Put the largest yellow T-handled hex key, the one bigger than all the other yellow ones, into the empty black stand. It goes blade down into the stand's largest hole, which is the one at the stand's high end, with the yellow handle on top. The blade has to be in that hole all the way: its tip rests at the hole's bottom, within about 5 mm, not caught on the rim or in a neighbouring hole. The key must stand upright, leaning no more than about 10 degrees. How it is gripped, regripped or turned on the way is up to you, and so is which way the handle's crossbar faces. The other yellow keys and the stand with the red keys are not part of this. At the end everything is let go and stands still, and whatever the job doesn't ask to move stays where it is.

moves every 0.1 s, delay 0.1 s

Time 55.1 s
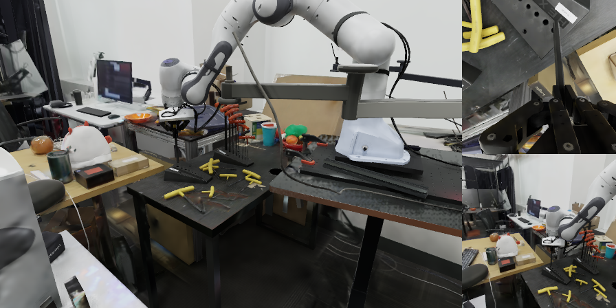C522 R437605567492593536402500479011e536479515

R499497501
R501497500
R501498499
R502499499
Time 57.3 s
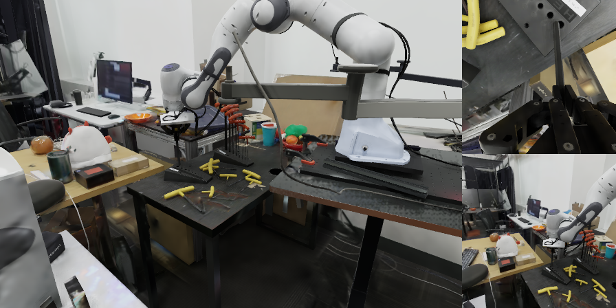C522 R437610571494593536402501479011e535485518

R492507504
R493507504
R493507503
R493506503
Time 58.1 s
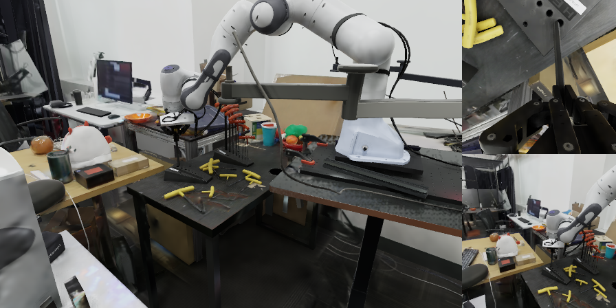C522 R436611572493593536402501479011e535486518

R496504500
R497504500
R498503499
R499502499
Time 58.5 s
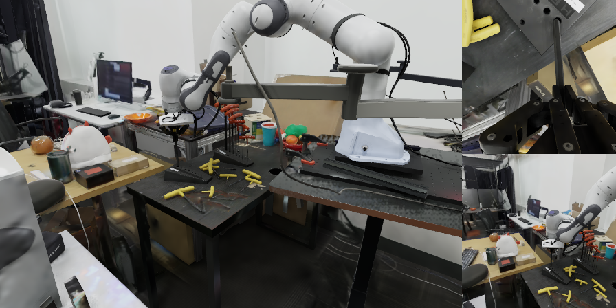C522 R435611573493593536402501479011e534488518

hold
hold
hold
hold
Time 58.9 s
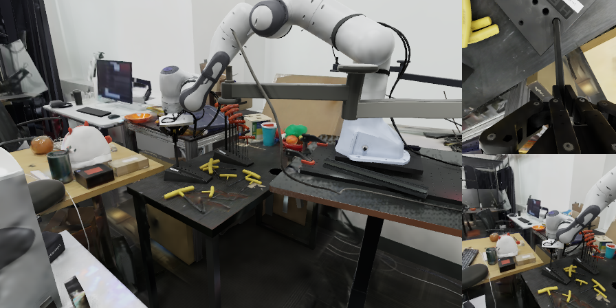C522 R435612573492593536402500479011e534488518

R501498497503500501490
R502497494507500502490
R503496490512500502490
R504494487515501503490
R506493482517502504490
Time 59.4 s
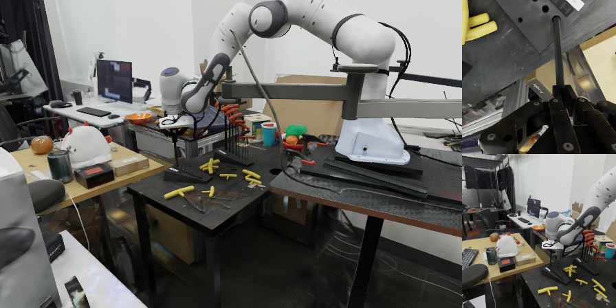C522 R434612572491591541403500478011e533488515

R508493479517502504490
R511494478517502505490
R512495478516502505490
R512496482512502504490
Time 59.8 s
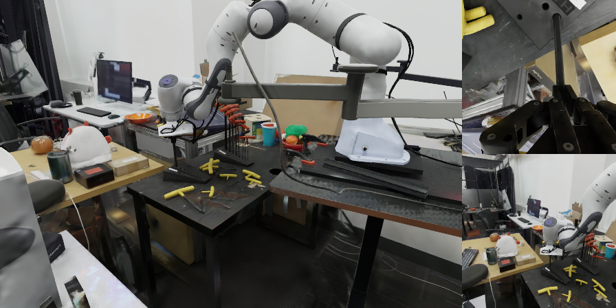C522 R434611568488582556403501478011e530487505

R512498485509502504490
R511499488508501503490
R511499490508501503490
R510500493507501503490
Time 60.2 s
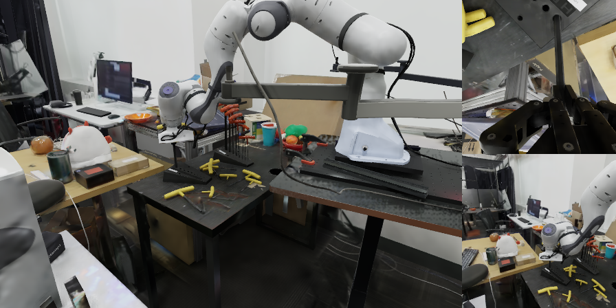C522 R435611563487576564402501478011e528486496

R509501493507501503490
R508501494508501503490
R507501496506501502490
R507500498505501502490
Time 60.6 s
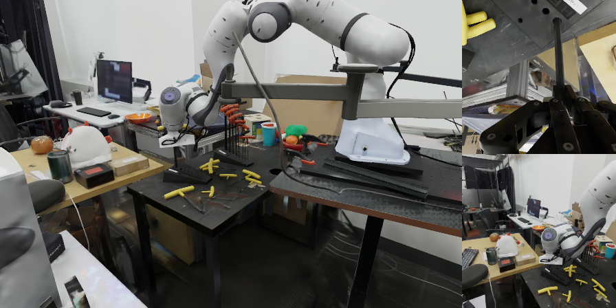C522 R436611561486572568402501478011e527487492

R506498501503501502490
R506497502503501502490
R506497503503501501490
R506497503503501501490
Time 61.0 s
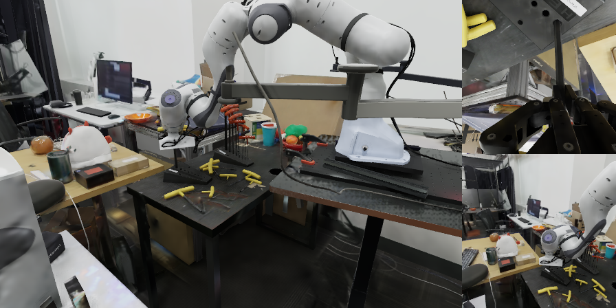C522 R436612560485571568402501478011e527487490

R506497503
R504496503
R502496502
R501496501
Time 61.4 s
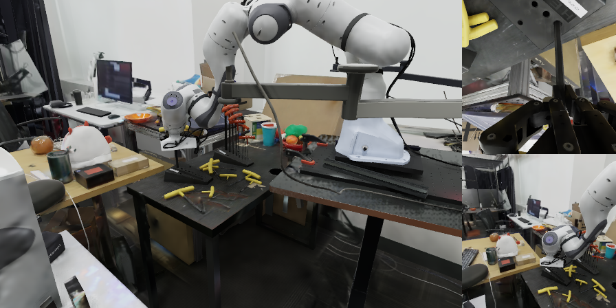C522 R437612561485570570402500479011e527487489

R500496500
R500496500
R500497500
R500497500
R500497500
R500497500
R500498500
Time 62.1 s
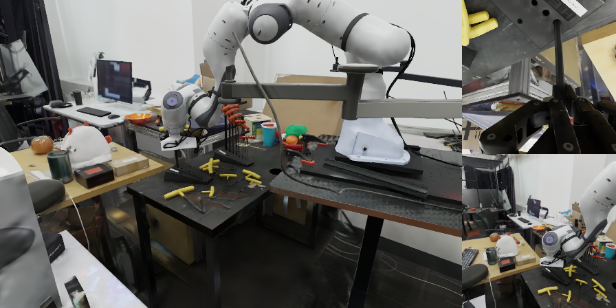C522 R437612561485570570402500479011e527487489

hold
hold
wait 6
R501500497502500501490
R501500496504500501490
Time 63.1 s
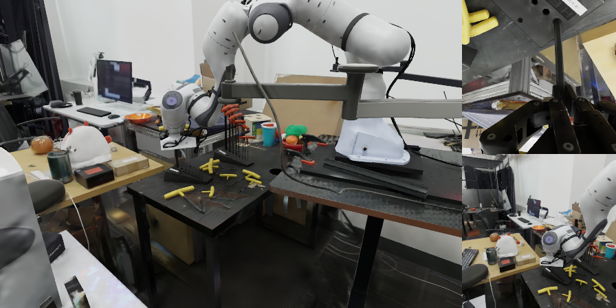C522 R437611561485569571402500479011e527487489

R501500495505500501490
R501500495505500502490
R501504497504500502490
R500507499503500502490
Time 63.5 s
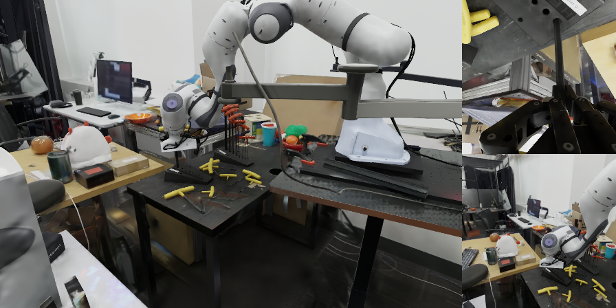C522 R438611559485567573402501479011e527487487

R500512502
R499515503
R498516503
R497517503
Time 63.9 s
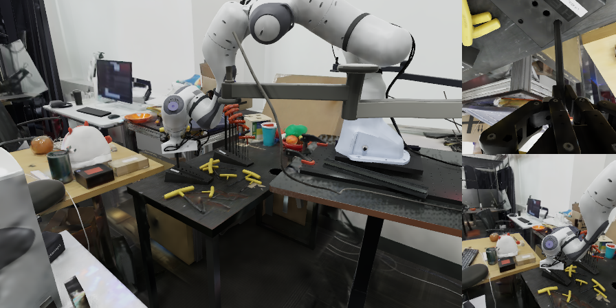C522 R439612559485566573402501479011e527487486

R495518503
R494517504
R492517504
R492516504
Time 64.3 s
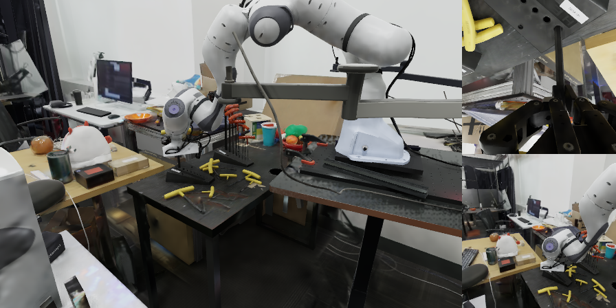C522 R440615558486566574402501480011e526488486

R491514504
R491511504
R491509504
R491508504
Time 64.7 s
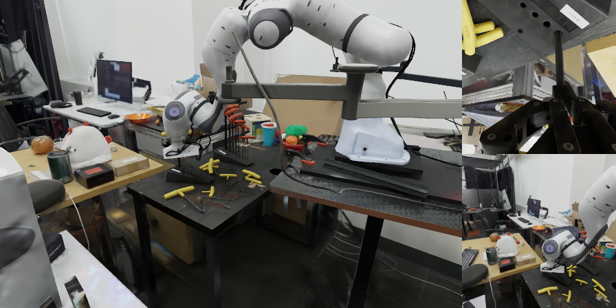C522 R440616558486566574402501480011e526490486

R491507504
R491507504
R492507504
R493506503
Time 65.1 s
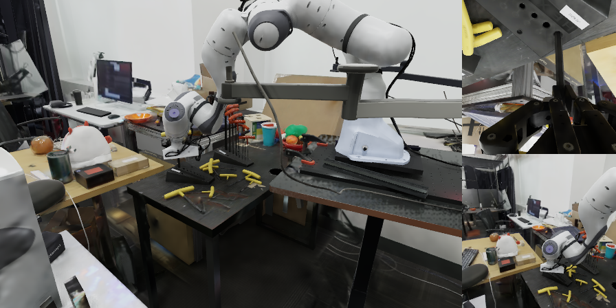C522 R439617559485566574402501480011e526491486

R494504501
R496502500
R497500499
R499499499
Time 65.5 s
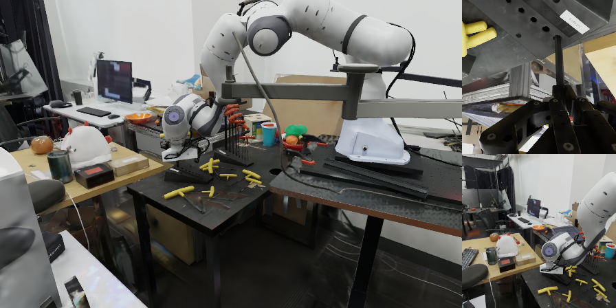C522 R438619560484564575402500479011e525494485

R500498498
R501499498
R502499498
R502499498
R502499498
R502499499
R502499499
R502499499
R502499499499501499530
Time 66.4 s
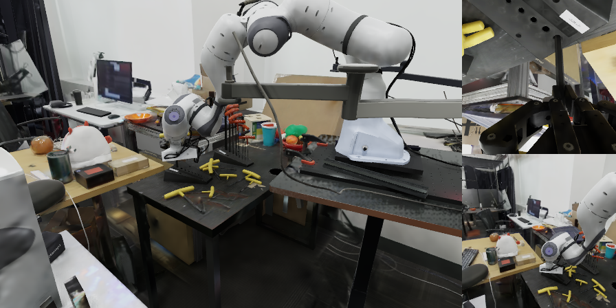C522 R437619560483564575402499479011e525494485

R502499499499501499530
R502499499499501499529
R503500499499500499519
R505502499500500499510
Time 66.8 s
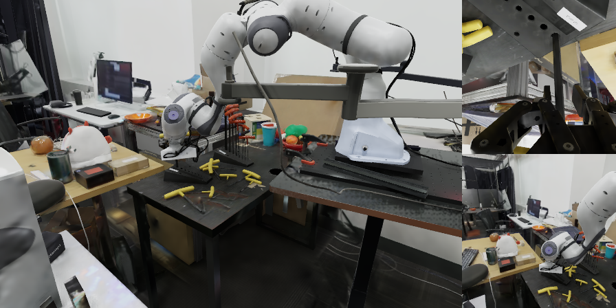C522 R437618560483565575402499479036e525494485

R505504499
R505503499
R502502499
R501500500
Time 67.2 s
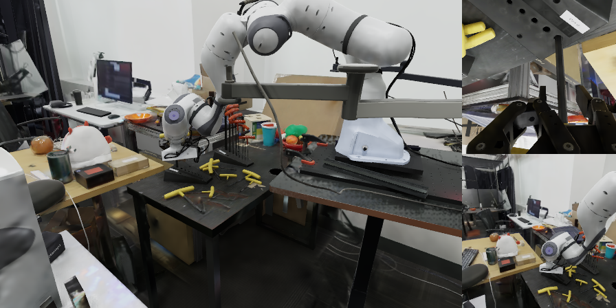C522 R438618559484565574402499479041e525494485

hold
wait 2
R501492493
R503486486
R505473474
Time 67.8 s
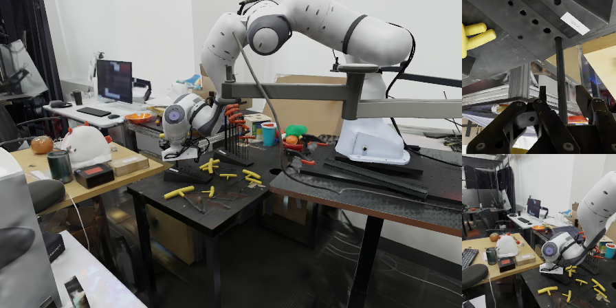C522 R438618558484565574402499479041e526493485

R508462466
R510456467
R513455472
R513467484
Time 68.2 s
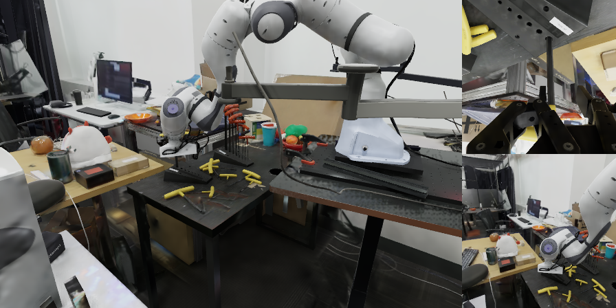C522 R438610549482566573403499477041e528485480

R512480495
R509490503
R507496507
R502498506
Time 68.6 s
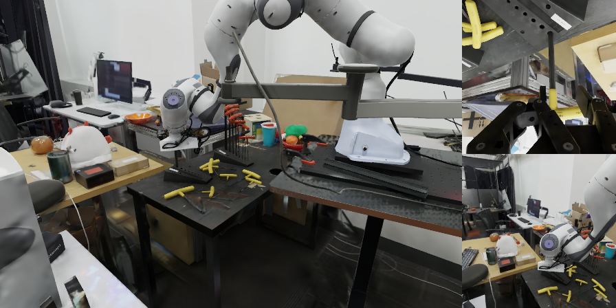C522 R441604545483566573402499478041e530478477

R499498503
R496498502
R496498501
R496498500
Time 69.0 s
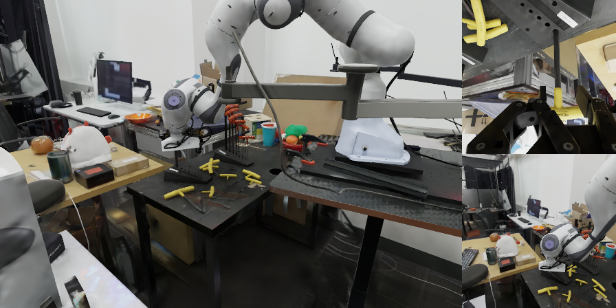C522 R442603546484565574402501479041e530477477

R496499500
R496500500
R497500500
R498501500
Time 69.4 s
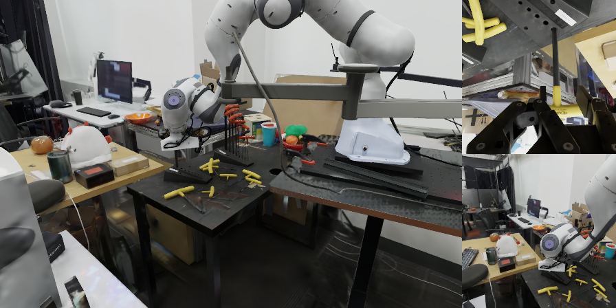C522 R441603546484565574402500479041e530477477

R499502500
R499502500
R499502500
R499502500
R500502500
R500502500
R500502500
R500502500
R500502500
R500502500
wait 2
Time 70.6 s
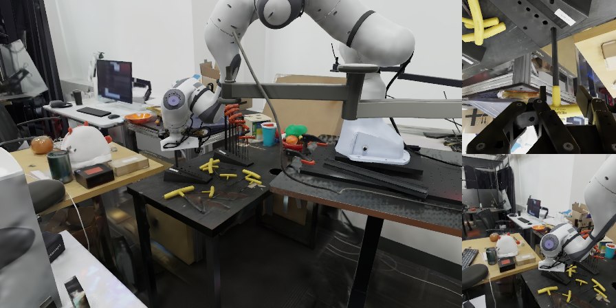C522 R441603546484565575402500479041e530477477

hold
hold
hold
hold
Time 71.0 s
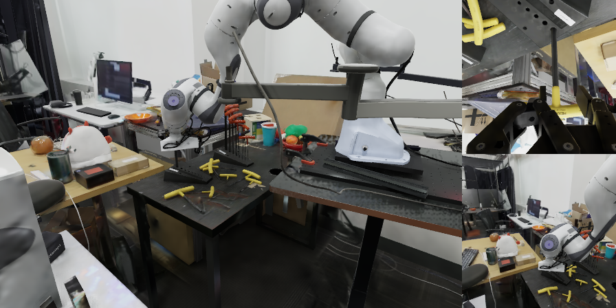C522 R441603546484565575402500479041e530478477

hold
hold
hold
hold
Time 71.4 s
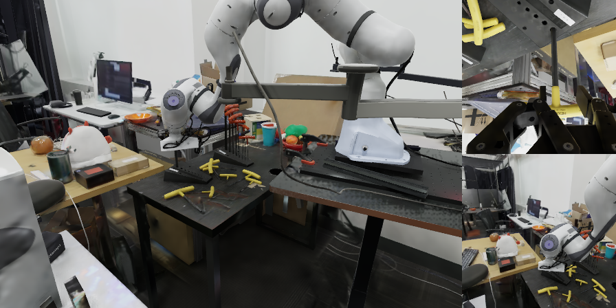C522 R441603546484565575402500479041e530478477

done
